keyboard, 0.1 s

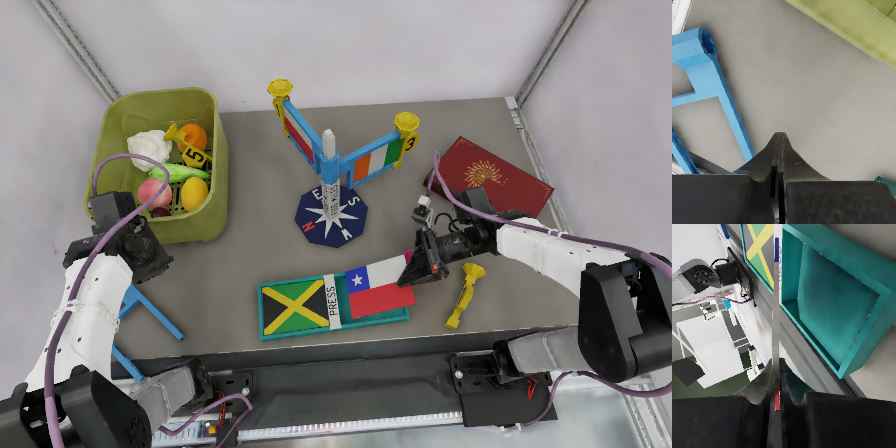R 132 705 225, -88 46 -13, 45 89 7, 4. L -380 704 253, -32 89 33, 80 6 60, 0. Camera 816, -1 89 45, 100 1 0

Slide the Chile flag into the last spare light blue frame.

R> x4 L> a7 f3 s3 q1
